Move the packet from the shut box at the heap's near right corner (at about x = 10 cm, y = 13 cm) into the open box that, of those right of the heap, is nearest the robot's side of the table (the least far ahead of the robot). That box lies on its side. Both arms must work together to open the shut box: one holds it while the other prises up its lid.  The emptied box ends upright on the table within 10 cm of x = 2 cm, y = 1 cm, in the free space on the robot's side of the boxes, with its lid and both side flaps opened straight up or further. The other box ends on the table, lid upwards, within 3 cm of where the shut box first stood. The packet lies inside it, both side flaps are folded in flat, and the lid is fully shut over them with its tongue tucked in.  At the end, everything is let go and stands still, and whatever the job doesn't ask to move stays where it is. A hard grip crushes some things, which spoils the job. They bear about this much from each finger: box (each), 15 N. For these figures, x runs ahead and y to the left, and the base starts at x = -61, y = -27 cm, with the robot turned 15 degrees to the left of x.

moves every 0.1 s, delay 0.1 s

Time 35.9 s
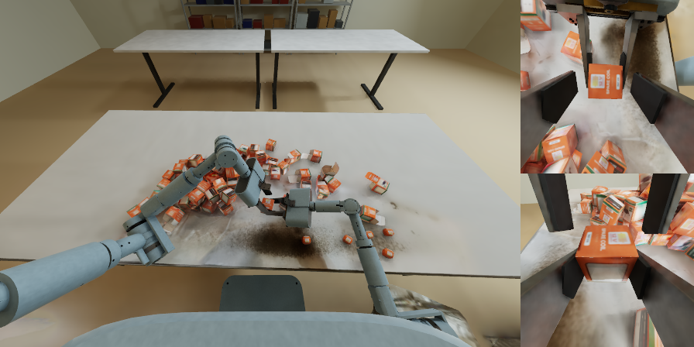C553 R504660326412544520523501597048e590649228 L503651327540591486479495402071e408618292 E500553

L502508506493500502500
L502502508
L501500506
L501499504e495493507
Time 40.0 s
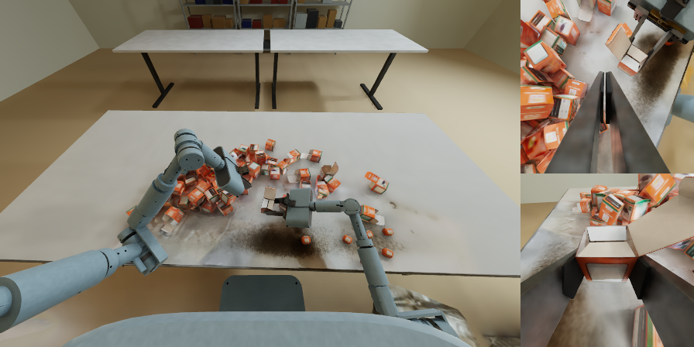C553 R504661326413544520523501597048e590649228 L483636336539591516536501407001e402625285 E500553

L490499492499492500500e495505494
L497500498
hold
hold
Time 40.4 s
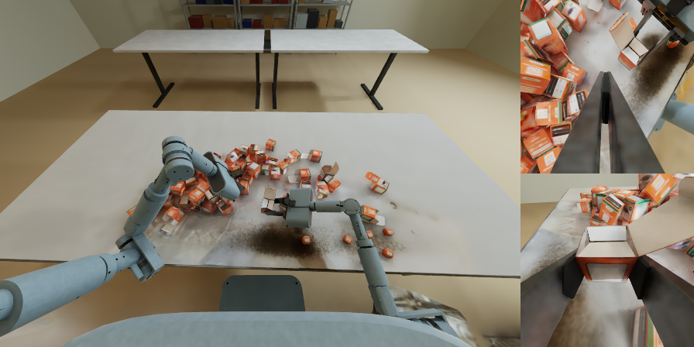C553 R504661326413544520523501597048e589649228 L478635333537591519547500411000e401628282 E500553

R498498499494503502500 L499500500497497500508
R496496498488506506500 L497500500495494500500
R494492496479511511500 L495499500490490500500
R492489494472516514500 L493498499485486500500
R491489493472516515500 L493497500485485500500
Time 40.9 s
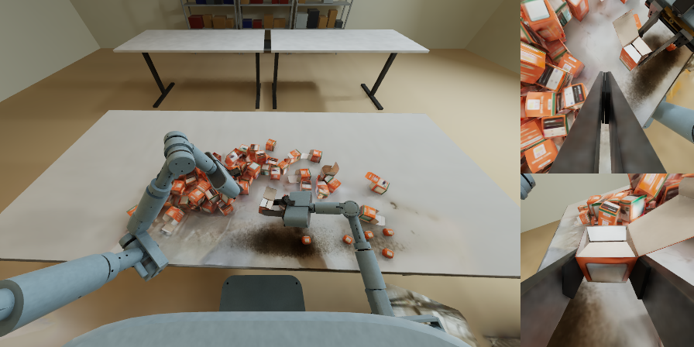C553 R501658324410539521533528590048e584648224 L476636332534593512557490418000e404627283 E500553

R491490493473515515500 L494497500486486500500
R491490493471516515500 L493497500486486500500e503490510
R490490493469516515500 L493498500485485501500e499489511
R491493493469514516500 L494498501489489501500
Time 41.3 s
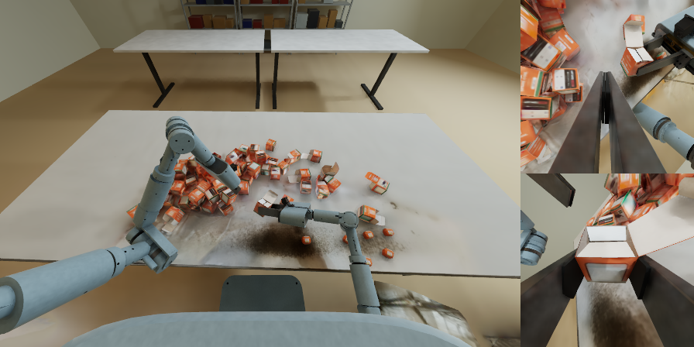C553 R497653321409529528540571557048e573646214 L473635332533594498573473438000e409624286 E500553

R492496494469512516500e487495484 L497498501493493500500
R492499494468511516500e494497487 L498499500497497500500
R493501494468510515500 Le488496505
R493501494469510515500 Le485495506
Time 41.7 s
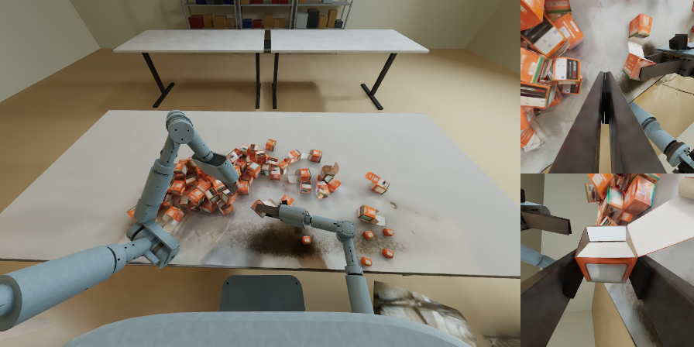C553 R494651319408522534526596507048e565644207 L472635332533594492579468447000e409622288 E500553

R493500495470510515500e494496487 L498500501
R493500495469509515500e500498487
R493502494469509515500
R495503496469509518500
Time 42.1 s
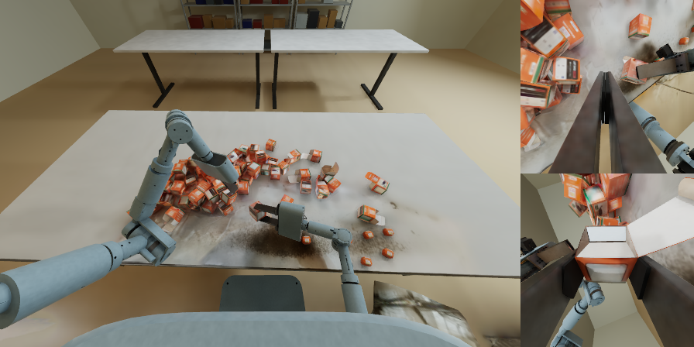C553 R491651317409518538501591458048e561641201 L471635332533594492579468447000e406621289 E500553

R496503497469507520500e497497492 Le488496505
R498506499468507520500e506501494 Le488496505
R498508498469506519500
R499510499470505518500
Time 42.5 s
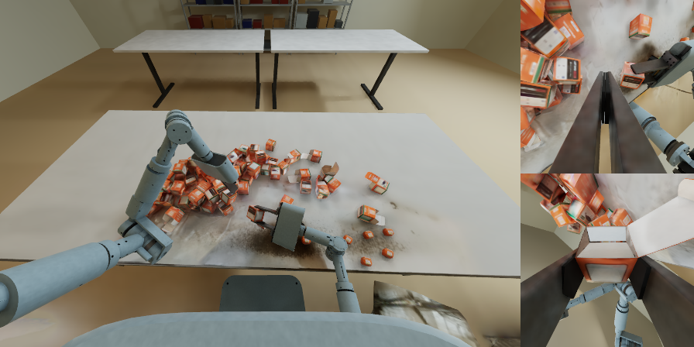C553 R490653317410510541471556422048e557639198 L471635332533594492579468447000e404620290 E500553

R499511500470504516500e503501498
R500513500468503515500e511505499
R500515498467502515500 Le491497503
R500511500477502511500 Le491496503
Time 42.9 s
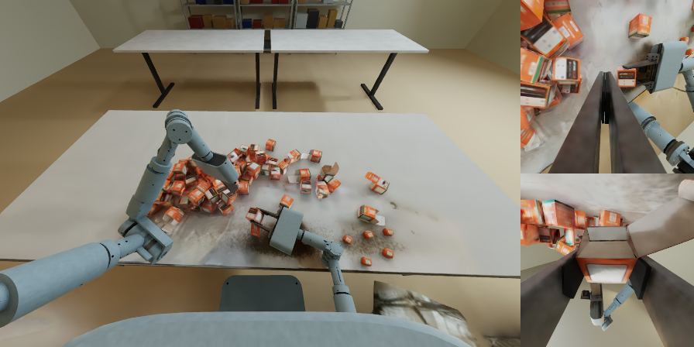C553 R490659316410508542458503409048e557639197 L472635332533594492579468447000e404620290 E500553

R500507501486501507500e514506500
R500503500493500503500e516507499
R500502498
hold
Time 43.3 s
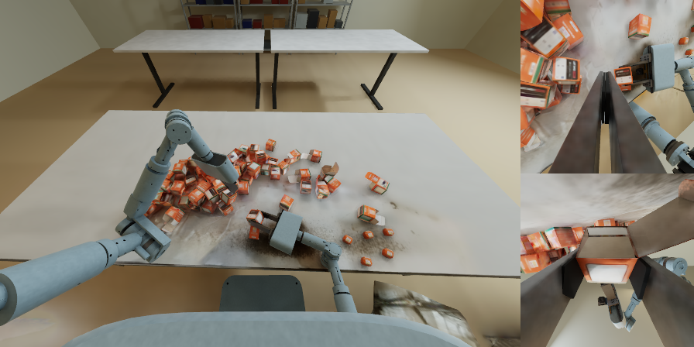C553 R490662316410509542457481412048e560640197 L472635332533594492579468447000e402620291 E500553

hold
hold
hold
hold
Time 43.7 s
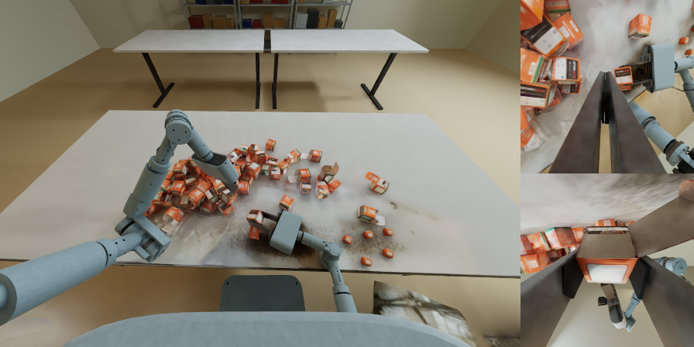C553 R490662316410509542457481412048e560640197 L472635332533594492579468447000e402619291 E500553

hold
hold
hold
hold
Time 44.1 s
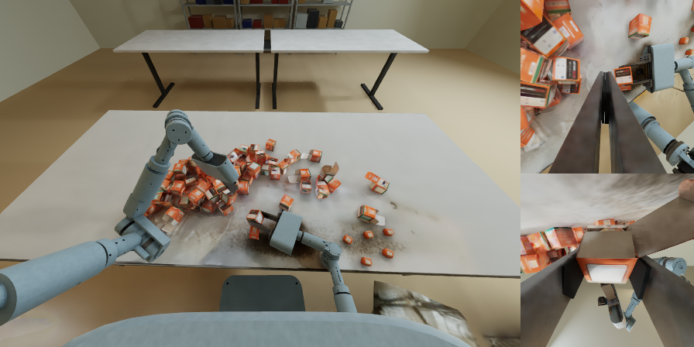C553 R490662316410509542457481412048e560640197 L472635332533594492579468447000e402619291 E500553

hold
hold
hold
hold
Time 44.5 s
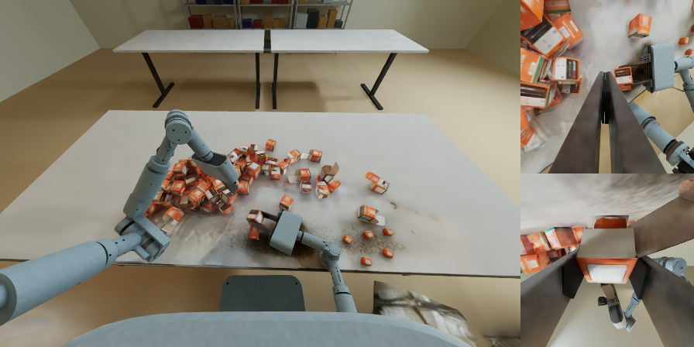C553 R490662316410509542457481412048e560640197 L472635332533594492579468447000e402619291 E500553

hold
hold
hold
hold
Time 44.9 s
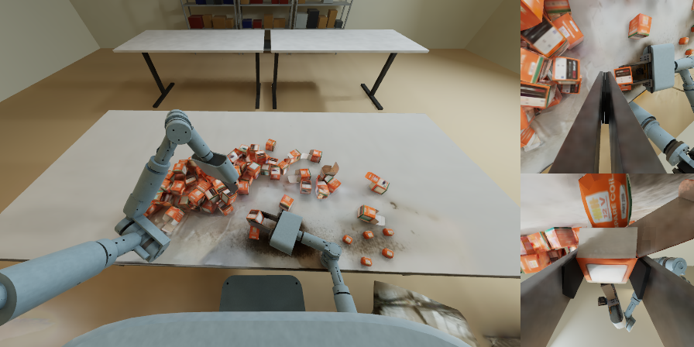C553 R490662316410509542457481412048e560640197 L472635332533594492579468447000e402619291 E500553

hold
hold
hold
hold
R500494500501500499500
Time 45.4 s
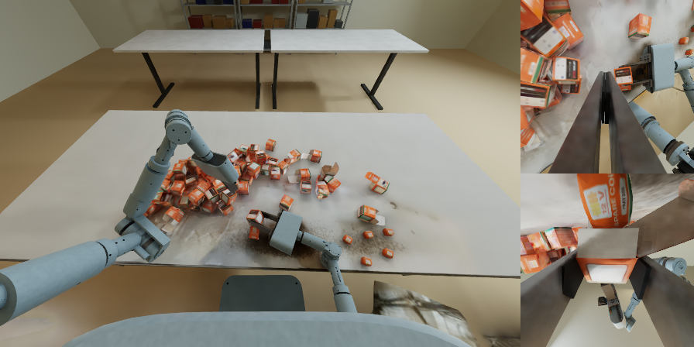C553 R490662316410509542457481412048e560640197 L472635332533594492579468447000e402619291 E500553

R500488500502500498500
R501479500504500495500e519506496
R501472500506499493500e526509496
R504479496514496489500
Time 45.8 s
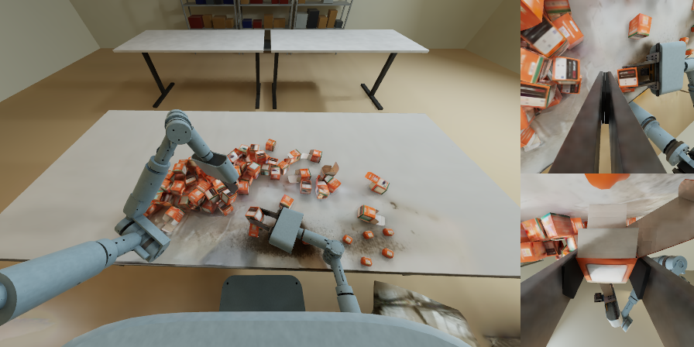C553 R490654317410511543456488411048e563641196 L472635332533594492579468447000e402619291 E500553

R507486497522496486500
R510490496527495483500
R511492495531493481500e534508503
R512493496532493481500e534507503 Le494498502
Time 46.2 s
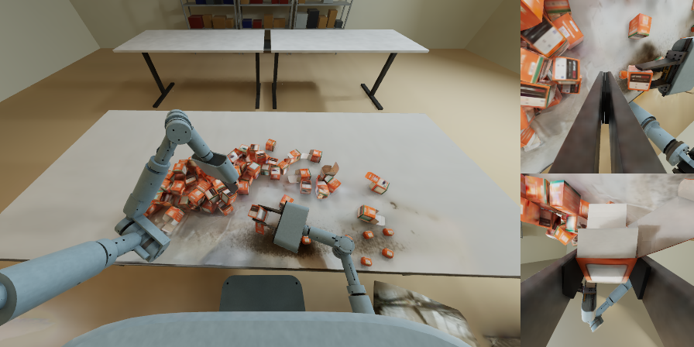C553 R493648315411517541465529411048e573644196 L472635332533594492579468447000e402619291 E500553

R512494495532493481500 Le494498502
R512495494531493481500
R514498494531492481500
R515501494530490482500 L508501495499499500500
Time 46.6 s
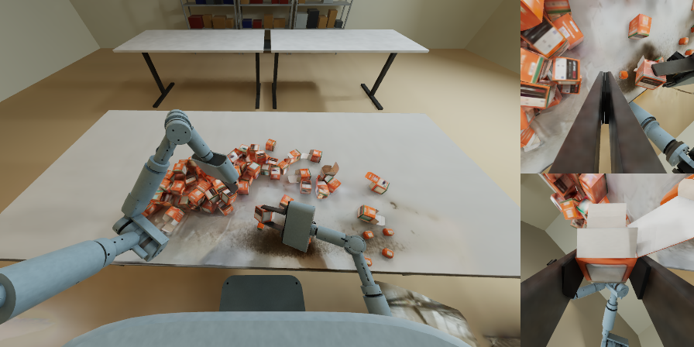C553 R499645313412523541489576436048e587646198 L472635332533594492579468447000e401619291 E500553

R515503494528490482500 L515501491498498500500
R516503494529489481500 L525501486498498501500
R517503493530488481500 L533502481498498501500
R518504494531489481500e529497503 L535502479497498501500
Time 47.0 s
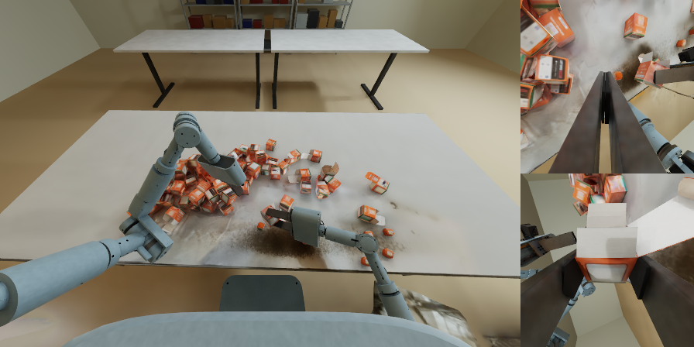C553 R504646310413529539518594472048e600647200 L477635329532594491581468450000e405619291 E500553

R518504494531489481500e527496500 L534503479497497501500e516496503
R516506494530488481500 L535502480497497501500e513494505
R516509494529487480500 L533503480497498502500
R515514494528485480500 L536503479498497502500
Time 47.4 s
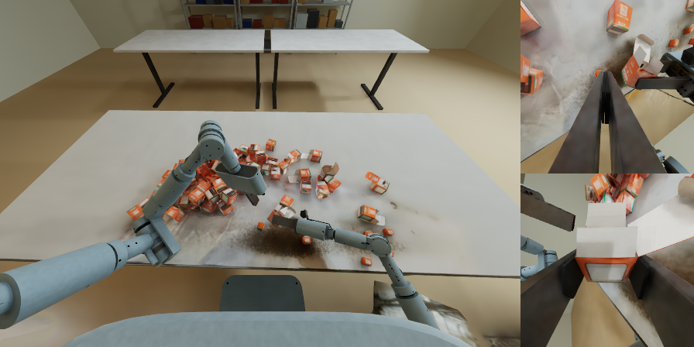C553 R512649307415536539549583529048e616645202 L494636319530594488584467456000e415619291 E500553

R514519494527483480500 L538503478498497501500
R513520495525483481500 L535507480498498502500e515492504
R513518496524484482500 L530511483499499503500e510490507
R513519496525484481500e520493507 L525515487501500504500
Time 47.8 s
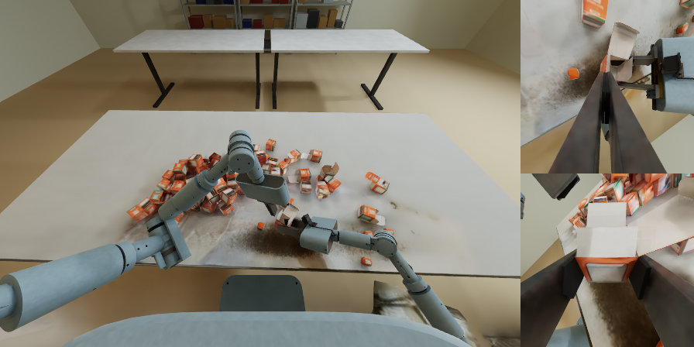C553 R518656304418546535555545570048e629642208 L510639310529595486586468460000e425617290 E500553

R513520496526484480500e518493505 L525519488502500504500
R509514497519488486500 L519514490501500503500
R507510497512492491500 L512510492501500502500
R504505498506496495500 L506505496
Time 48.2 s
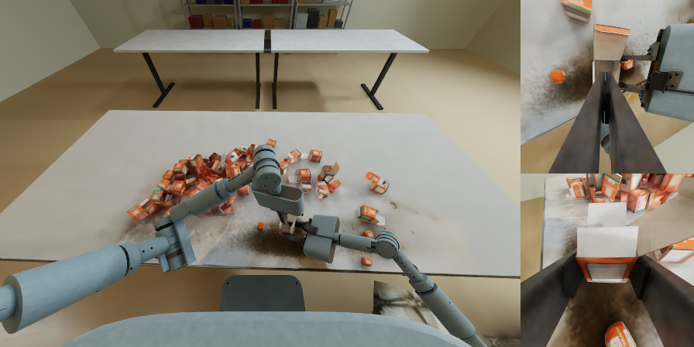C553 R523664303423554535545506589048e637639210 L519645306524597489588474460000e431615290 E500553

L501502499
hold
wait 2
L501504498499500500490
L502508497
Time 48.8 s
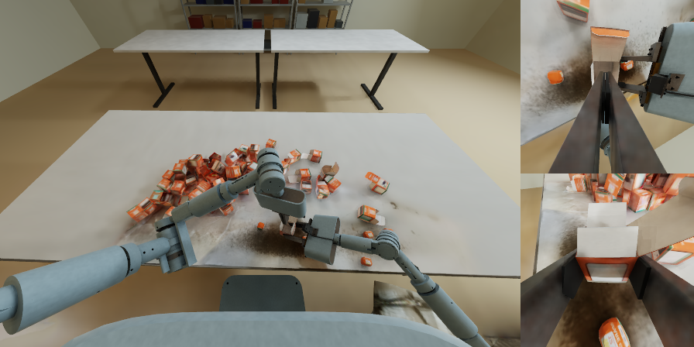C553 R524664303424555535543501590048e638638210 L520646305523597489588475460000e431616289 E500553

L504514496
L505519494
L504515495500500500540
L502510496500500500540
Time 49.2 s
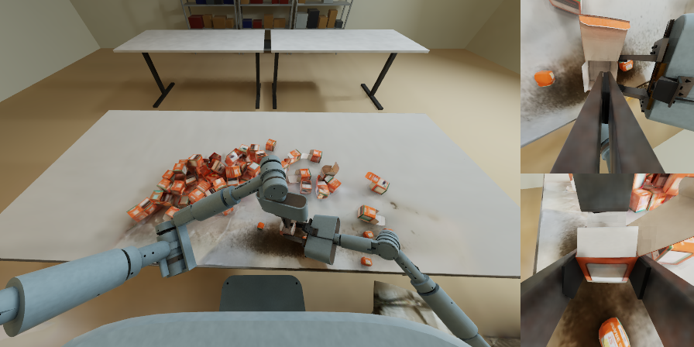C553 R524664303424555535543501590048e638638210 L522651303524596488588473461007e432617287 E500553

L501505498500501500540
L500501499500501500523
L500500500500500501507
hold
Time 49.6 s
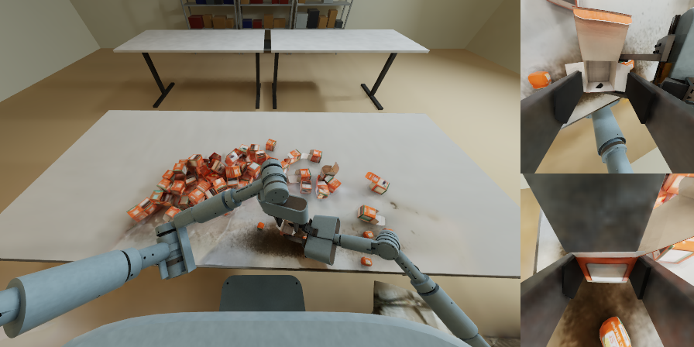C553 R524665303424555535543502590048e638638210 L523653303524596488588474460057e431618286 E500553

hold
hold
hold
hold
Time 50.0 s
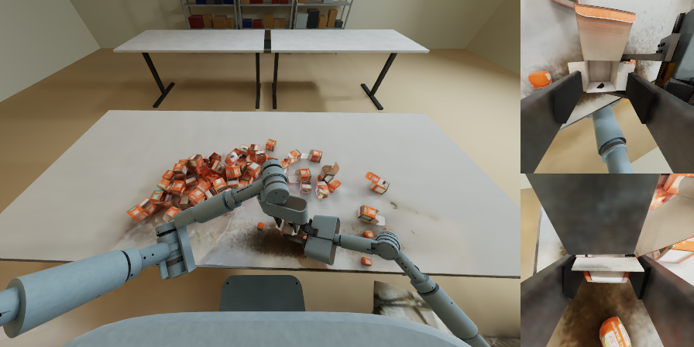C553 R524665303424555535543502590048e638638210 L523653303523597488588474460057e431618286 E500553

hold
L498495501
L497489501
R499506501501500503500 L496479503
R498512501502500505500 L494472504
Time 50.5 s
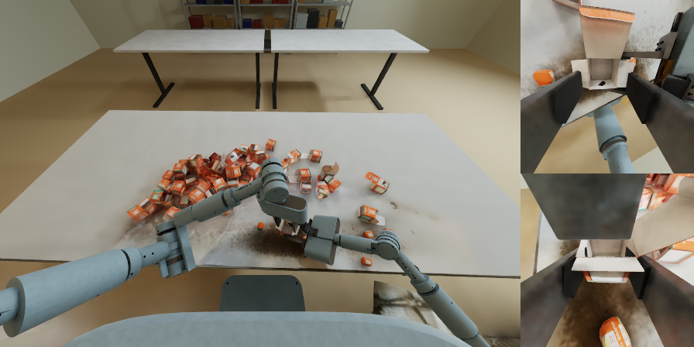C553 R523664303424554536543501590048e639638210 L521651303522597488588475460057e432617287 E500553

R499518499502500506500 L495477503
R499519499503500507500 L497485502
R500518499501500504500 L499493501
R500514499 L500498501
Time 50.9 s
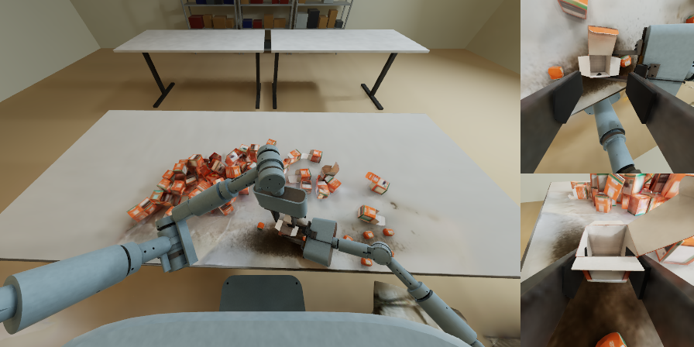C553 R523671304419545538543501590048e640637206 L519642304522597488588475460057e432614290 E500553

R500508499500500500522 Le495497505
R500503499500500500522 Le494496506
R500501500500500500507
hold
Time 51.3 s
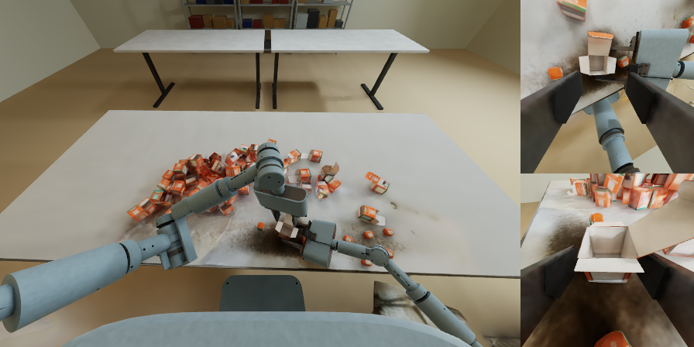C553 R523674304419545538543501590070e640637205 L520641304523597488588474460057e432613291 E500553

hold
hold
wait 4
R505498497 L492502502501499500495
R511496495 L484504504501499501495
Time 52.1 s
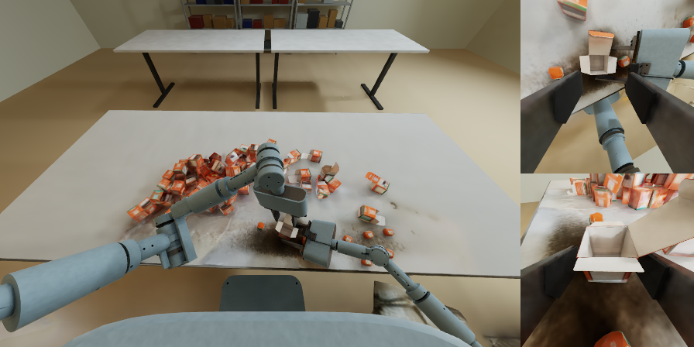C553 R523674303419545538543501590070e641636204 L519641304523597488588474460056e431613291 E500553

R520493491 L471508508502499503495
R527489488 L460510511503499505495
R529479488 L457512511503498505495
R529470490499501499500 L457512511504498504500
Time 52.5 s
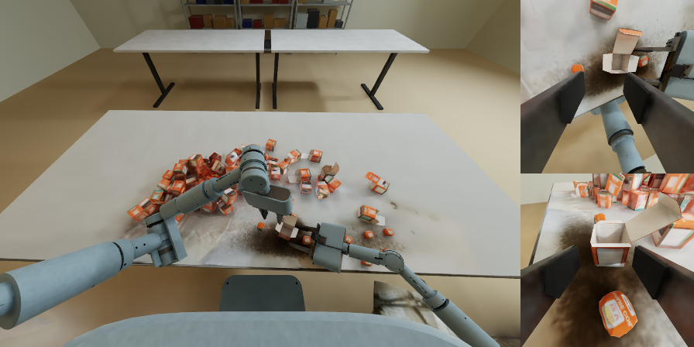C553 R530671299419545537542502591070e647632201 L508644307519598492590479461050e423615292 E500553

R530471508497503494495 L468517508503499504500e481515489
R532475525494505489495 L480522505501499503500e491518485
R534477539494507486500 L493520501
R535481546493508484500e493512557 L499517500
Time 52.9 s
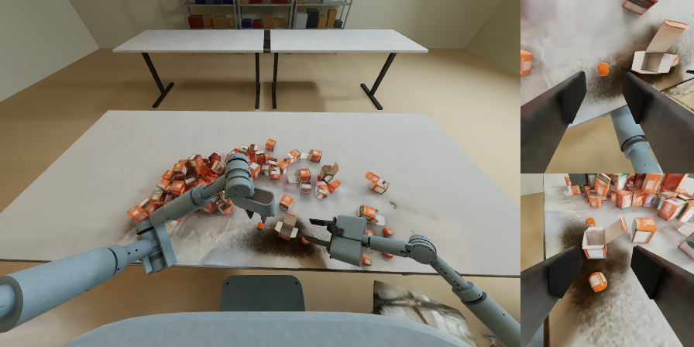C553 R545659304427557537548504588066e656625208 L494652311513599496591486462048e415621289 E500553

R534482543491511485500e487512560 L500509499
R533481538489514487500 L500502499e507508490
R535486524485522490500 Le509508490
R536488514482528492500 L501500498
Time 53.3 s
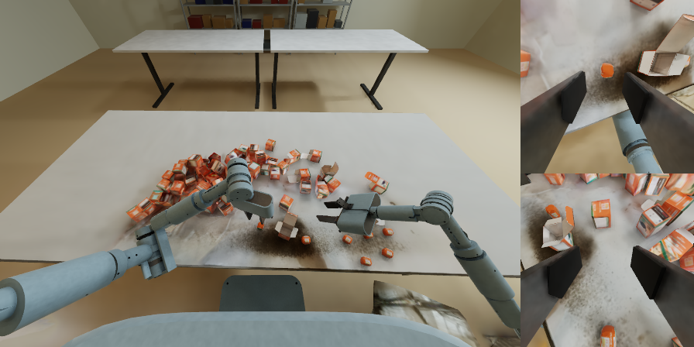C553 R561653319450578537566507575065e652628232 L493656311513599496592487462048e414624286 E500553

R537490509481529493500
R536490509481530493500
R535492508481529493500e477499544
R532492508482528494500e477497540 Le505505494
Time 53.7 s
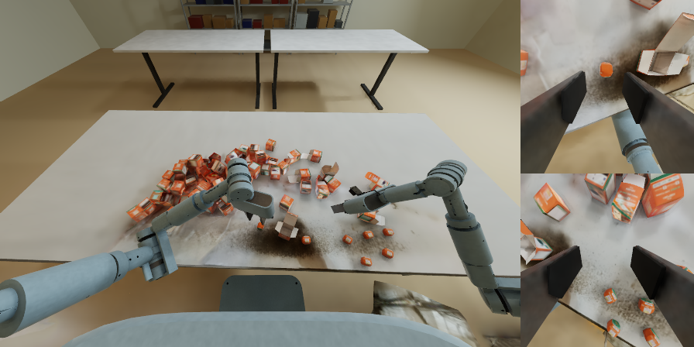C553 R578650321476594526593514534065e645628251 L493656311513599496592487462048e415624285 E500553

R533492506482529494500 Le506505493
R535492506481530493500
R533494506481531495500
R531495505483532498500e484495521
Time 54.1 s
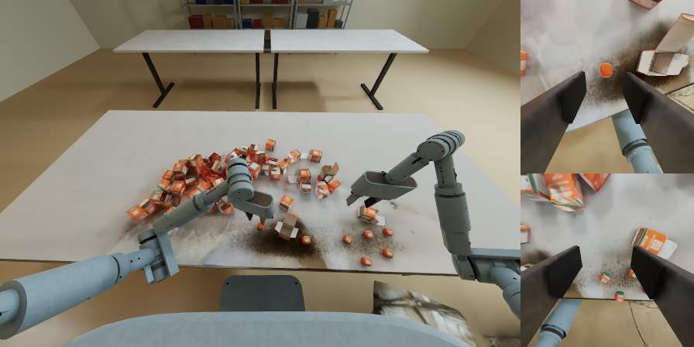C553 R594647324493600504598507484065e638625266 L493656311513599496592486462048e416625284 E500553

R525499501489534502500e486505503
R518503498494536506500
R518504496496536508500
R519505496497537507500
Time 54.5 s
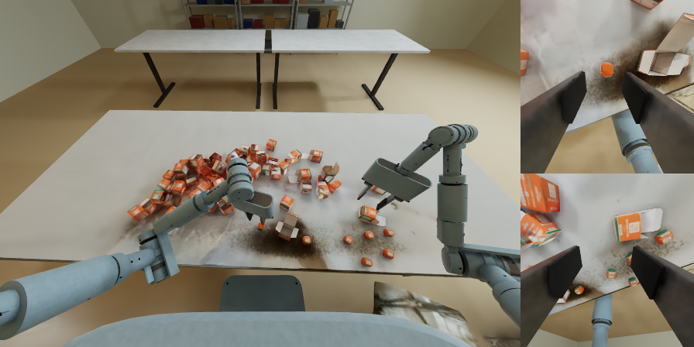C553 R605647324487599493576505435065e633626268 L493656311513599496592487462048e416625283 E500553

R518506495496537507500
R517505495496537508500
R518505496497537508500 Le504503496
R518506496497537508500 Le504503496
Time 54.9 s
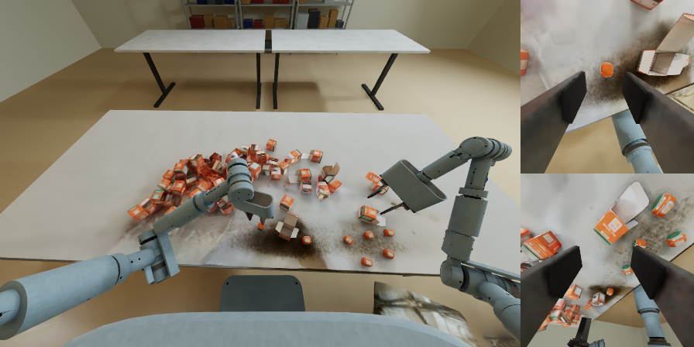C553 R613649323473596499526507404065e631631259 L493656311513599496592487462048e417626283 E500553

R518505495497536507500e482514484
R517505495497536507500e479513487
R512504497497527506500
R509503498498517504500
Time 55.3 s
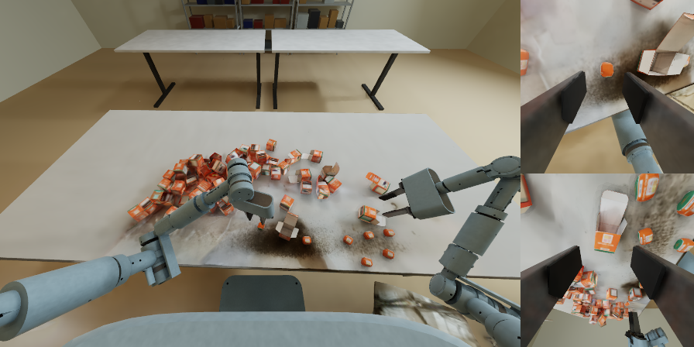C553 R621651321466593512472502404065e625637253 L493656311513599496592487462048e417626282 E500553

R504501499500509502500
hold
hold
hold
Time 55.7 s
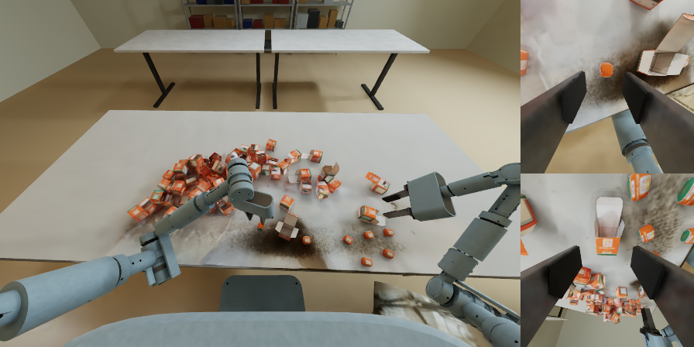C553 R622651321465592515461501408065e623638251 L493656311513599496592486462048e418626282 E500553

hold
R498506501 L502506500
R496512501 L503512499
R491523502499502500500 L504521498
R487532504499504500500 L506529497
R486530502 L504529497
